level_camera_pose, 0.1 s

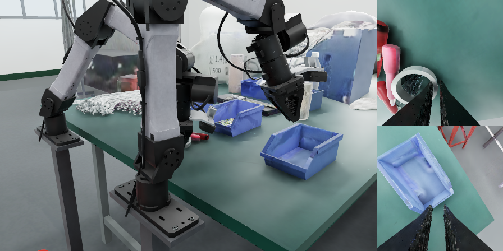R 243 210 668, 41 91 -5, 12 -11 -99, 21. L -22 340 804, 0 99 16, 2 16 -99, 13. Camera 357, 0 33 94, 100 0 0
R561552417541591495512489401021 L495585451500599516502516401013

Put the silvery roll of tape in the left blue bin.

R561552417541591495512489401022 L495584451501599516502516401004
